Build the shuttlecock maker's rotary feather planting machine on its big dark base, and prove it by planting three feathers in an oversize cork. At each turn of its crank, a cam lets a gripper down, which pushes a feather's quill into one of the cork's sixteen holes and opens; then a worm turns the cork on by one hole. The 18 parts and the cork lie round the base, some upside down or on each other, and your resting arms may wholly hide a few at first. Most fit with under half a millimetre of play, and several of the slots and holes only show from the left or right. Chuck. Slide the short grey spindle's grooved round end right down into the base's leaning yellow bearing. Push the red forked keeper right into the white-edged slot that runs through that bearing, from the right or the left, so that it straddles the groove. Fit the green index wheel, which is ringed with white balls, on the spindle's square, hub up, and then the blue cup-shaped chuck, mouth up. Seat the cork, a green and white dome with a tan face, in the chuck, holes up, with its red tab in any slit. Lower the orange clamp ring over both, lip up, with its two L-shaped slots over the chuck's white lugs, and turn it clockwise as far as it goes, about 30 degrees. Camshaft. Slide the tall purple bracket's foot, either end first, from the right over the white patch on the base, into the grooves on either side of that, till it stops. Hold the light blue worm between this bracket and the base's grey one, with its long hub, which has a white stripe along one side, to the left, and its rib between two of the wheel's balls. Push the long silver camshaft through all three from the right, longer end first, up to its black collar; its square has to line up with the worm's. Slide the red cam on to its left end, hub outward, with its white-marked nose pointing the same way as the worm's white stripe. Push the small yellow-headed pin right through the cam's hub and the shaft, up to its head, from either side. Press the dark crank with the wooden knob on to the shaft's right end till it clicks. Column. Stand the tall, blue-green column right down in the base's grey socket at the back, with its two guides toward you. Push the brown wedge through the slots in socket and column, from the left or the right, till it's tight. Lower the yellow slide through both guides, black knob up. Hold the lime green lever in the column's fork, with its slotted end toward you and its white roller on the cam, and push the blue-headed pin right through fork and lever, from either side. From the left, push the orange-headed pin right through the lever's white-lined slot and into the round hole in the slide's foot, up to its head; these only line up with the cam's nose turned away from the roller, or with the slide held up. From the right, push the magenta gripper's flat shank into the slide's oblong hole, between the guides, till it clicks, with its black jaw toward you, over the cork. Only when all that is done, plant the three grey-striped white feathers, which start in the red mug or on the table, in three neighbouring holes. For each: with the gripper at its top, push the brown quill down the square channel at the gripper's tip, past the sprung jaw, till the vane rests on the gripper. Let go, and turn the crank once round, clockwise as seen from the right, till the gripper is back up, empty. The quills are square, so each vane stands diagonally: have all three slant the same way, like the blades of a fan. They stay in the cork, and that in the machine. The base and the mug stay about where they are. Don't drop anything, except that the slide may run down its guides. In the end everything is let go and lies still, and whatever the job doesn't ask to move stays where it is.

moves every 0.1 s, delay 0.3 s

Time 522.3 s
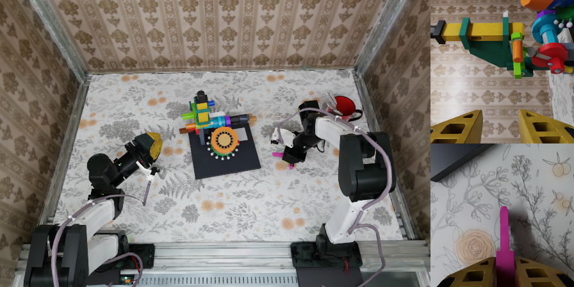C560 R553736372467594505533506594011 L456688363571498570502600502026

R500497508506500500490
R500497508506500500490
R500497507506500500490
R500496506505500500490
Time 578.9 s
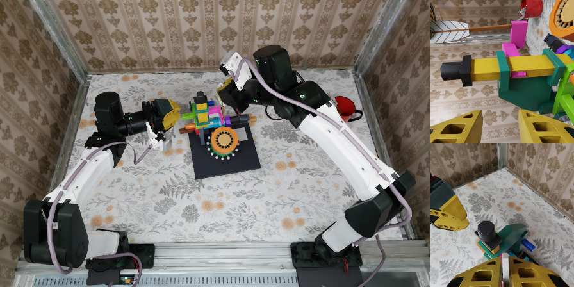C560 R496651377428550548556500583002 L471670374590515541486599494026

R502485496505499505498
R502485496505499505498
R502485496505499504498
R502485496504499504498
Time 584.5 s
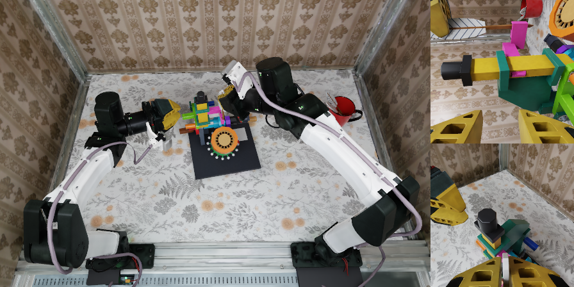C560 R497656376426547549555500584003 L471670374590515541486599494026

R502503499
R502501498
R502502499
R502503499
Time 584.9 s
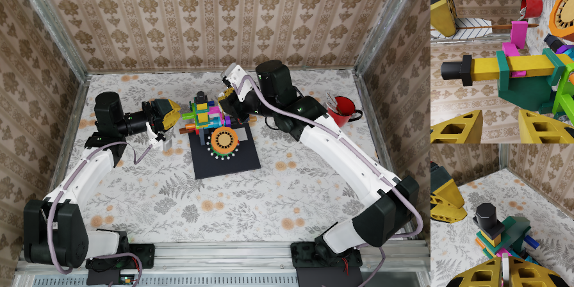C560 R497659376426547549555500584003 L471670374590515541486599494026

R502502499
R502503499
R502503499
R502502499
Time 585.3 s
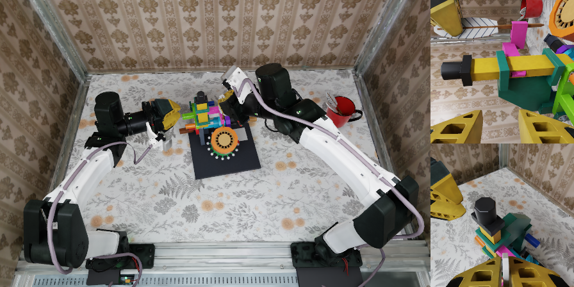C560 R497661376426547549555500584003 L471670374590515541486599494026

R502502499
R502503499
R502502499
R502503499
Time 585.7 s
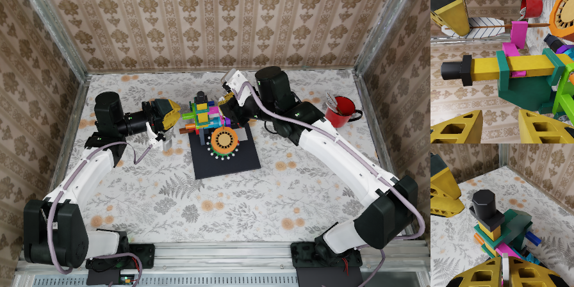C560 R497663376426547549555500584003 L471670374590515541486599494026

R502504499
R502502499
R502503499
R502506500
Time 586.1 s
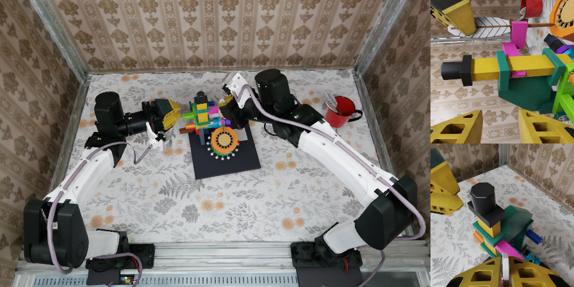C560 R497665376426547549555500584003 L471670374590515541486599494026

R502506500
R502509499498502499500
R502512499496502498500
R503515499495502497500
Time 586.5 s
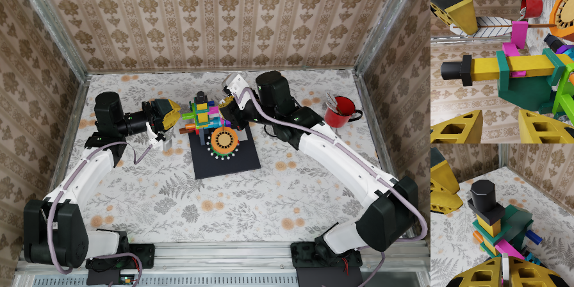C560 R497665376426545549555499584003 L471670374590515541486599494026

R503518498494502496500
R503519498494502496500
R504521497493502495500
R504524497492502495500
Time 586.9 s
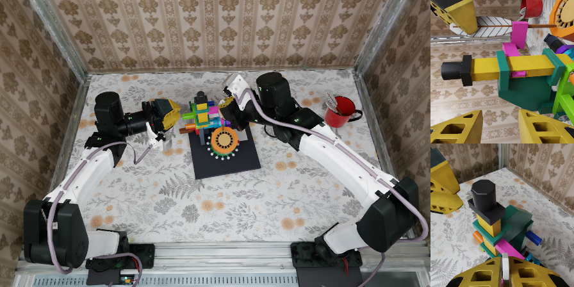C560 R497665376425544550555499584003 L471670374590515541486599494026

R505527496491502494500
R505530495490502493500
R505530495490502493500
R505531496490502493500
R505531495490502493500
R505527496491502494500
R504524496492502495500
R503521497493502495500
R503519497493501496500
R503516498494501497500
R502513498495501497500
R502510499496501498500
R501507500497501499500
R501505500
R500505500
R501505500
R501505500
R501505500
R501505500
R501505500
R501505500
R501505500
R501505500
R501505500
R500504500
R500504500
R501504500
R500504500
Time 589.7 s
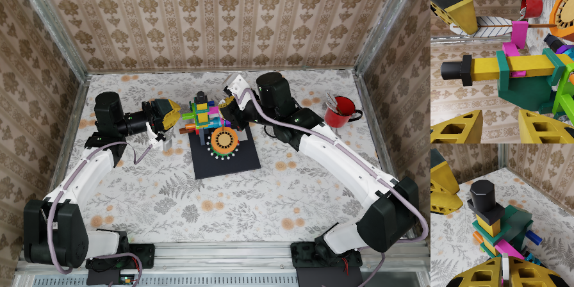C560 R497665376426544550555499583003 L471670374590515541486599494026

R500504499
R500504499
R500504499
R500504499
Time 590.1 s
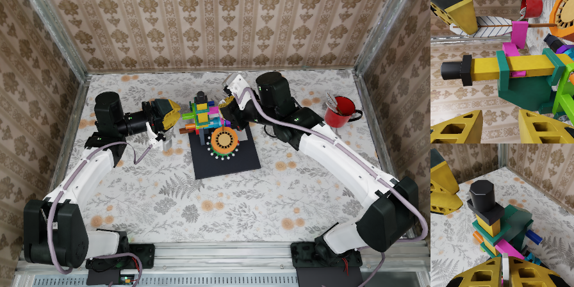C560 R497665376426545550555500583003 L471670374590515541486599494026

R500504499
R500504499
R500504499
R500504499
R500504499
R500503499
R500503499
R499500500500500500500
R498496501501499501500
R499499499500499500516
R501502498499499500516
R507495494501499500510
R513481491505499503500
R517471487508497504500
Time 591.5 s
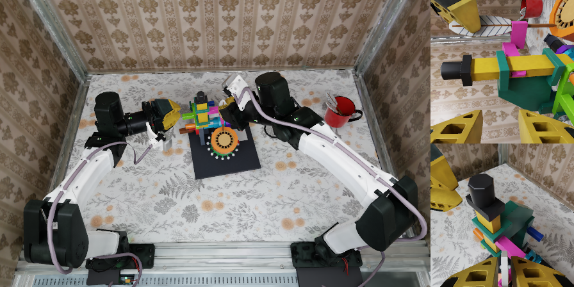C560 R497668376427549548556502583013 L471670374590515541486599494026

R520462483510495505500
R523457487517491504500
R523460491522486503500
R521472500526482500510
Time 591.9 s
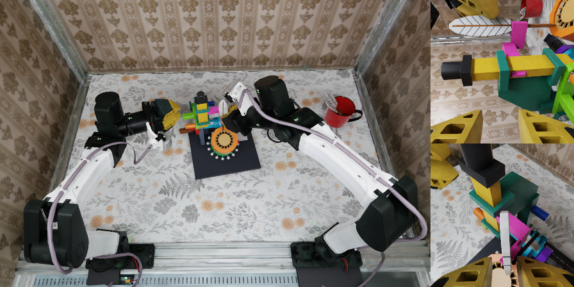C560 R501673373430556545556504583018 L471670374590515541486599494026

R518481507528480498510
R514488512531479497515
R512489516533477496510
R511493521535477497507
